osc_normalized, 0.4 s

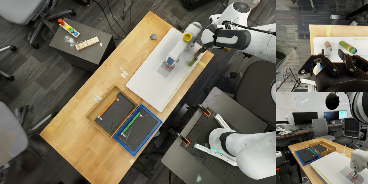R 427 -383 150, 0 0 -100, -5 100 0, 56. Camera 454 226 1007, 12 -14 -98, -76 -65 0

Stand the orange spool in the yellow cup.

[0.000, -0.003, -0.040, 0.000, 0.000, 0.000, -0.27]
